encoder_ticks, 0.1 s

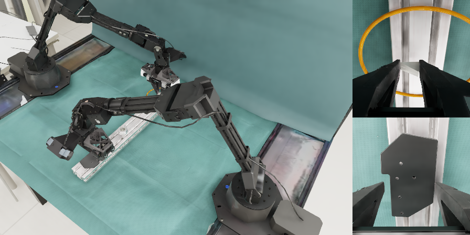R joints 19 31 -9 -1 67 -71, -153 -2 56, 1 1 -100, 1 100 1, 53. L joints 24 34 -14 -1 70 -65, 202 16 56, -3 0 -100, 1 -100 0, 18. Camera -460 -528 815, 56 39 -73, 58 -81 1
2260,2401,1943,2042,2810,1240,53,2324,2439,1891,2032,2846,1307,18

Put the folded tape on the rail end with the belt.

2265,2391,1933,2042,2811,1239,49,2325,2427,1884,2038,2843,1306,15
